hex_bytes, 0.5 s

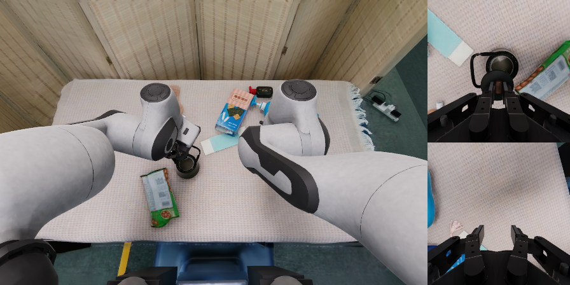R 165 682 281, 0 100 -2, -41 -1 -91, 45. L -137 731 318, 1 100 -1, -44 -1 -90, 13. Camera 870, -1 90 43, 100 1 0

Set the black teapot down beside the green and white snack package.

7FF8017FC7FF7FC7FE7717FF7FC7FE800800800FFB
